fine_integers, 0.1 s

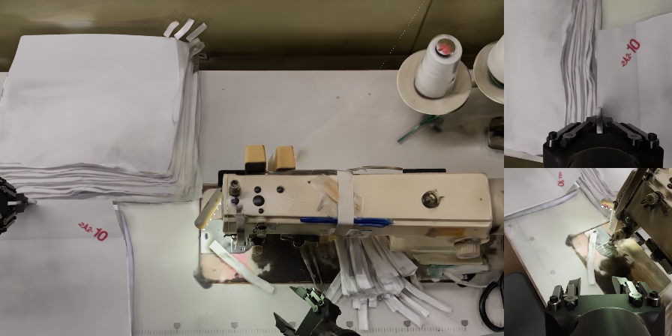R 313 -86 114, 51 40 -76, 80 -54 26, 50. L 497 361 81, 34 -20 -92, -94 0 -35, 9. Camera 114 -30 1335, 33 0 -94, -1 -100 0
31324,-8650,11367,-24661,-14691,-10525,4990,49747,36131,8108,-20706,21418,-5929,871

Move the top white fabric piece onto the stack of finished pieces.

31329,-8641,11362,-24671,-14688,-10524,5023,51652,34637,13145,-20453,21232,-6293,0
